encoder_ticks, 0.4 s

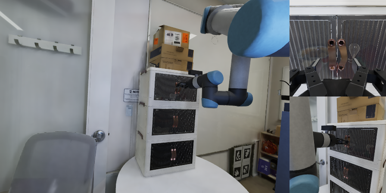R joints -211 -34 120 -258 -62 -4, 649 -98 693, 99 -4 -14, -4 -100 0, 63. Camera -68 461 628, 94 -35 -3, -35 -94 6
-353,1661,3419,-885,1346,2001,63

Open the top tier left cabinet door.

-335,1680,3356,-839,1327,2004,63
